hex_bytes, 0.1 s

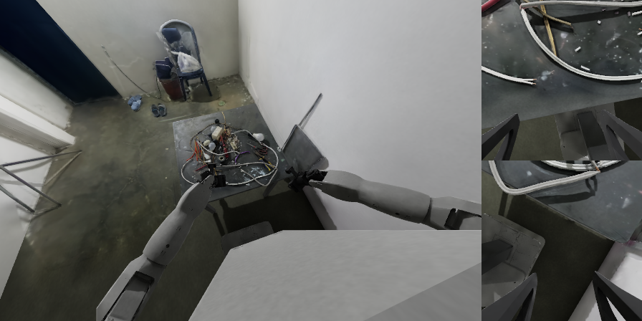R 320 814 261, -19 97 18, 71 1 70, 60. L -156 783 255, -2 97 25, 100 0 10, 89. Base. Head -17 63. Camera 923, 0 89 46, 100 0 0

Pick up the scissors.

80080080080080080057580080080080080080002E8417F5810800800
